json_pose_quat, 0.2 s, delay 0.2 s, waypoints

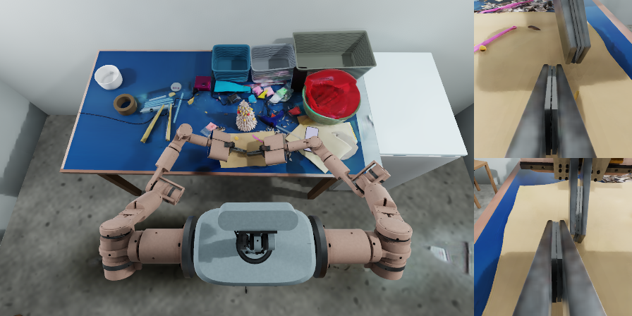R 459 -12 35, -1 91 -41, 100 2 1, 0. L 478 20 21, -9 -91 -40, -100 10 0, 0. Camera -28 33 1186, 37 2 -93, 0 -100 -2
{"right": {"position": [0.459, -0.012, 0.035], "rotation": [0.386, -0.586, -0.599, -0.385], "gripper": 0.000}, "left": {"position": [0.478, 0.020, 0.021], "rotation": [0.404, 0.564, -0.620, 0.366], "gripper": 0.000}}

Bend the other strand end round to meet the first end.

{"right": {"position": [0.467, -0.017, 0.034], "rotation": [0.381, -0.594, -0.592, -0.390]}, "left": {"position": [0.477, 0.020, 0.019], "rotation": [0.404, 0.563, -0.619, 0.369]}}
